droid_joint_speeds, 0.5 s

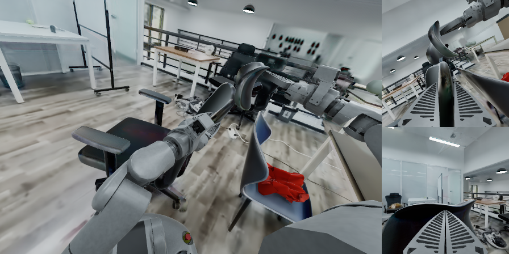R joints -97 -47 65 -113 63 -33 35, 374 -517 1083, 96 27 9, 27 -96 0, 0. L joints 68 2 48 -127 30 30 -23, 311 -293 908, 58 -81 0, -72 -51 -47, 35. Base. Head -22 35. Camera -115 4 1174, 76 -38 -53, -32 -93 19

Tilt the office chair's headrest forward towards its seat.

[0.00, 0.00, 0.00, 0.00, 0.00, 0.00, 0.00, 1.00, 0.00, 0.00, 0.00, 0.00, 0.01, -0.01, 0.01, 0.38, 0.000, 0.000, 0.000, 0.00, 0.00]
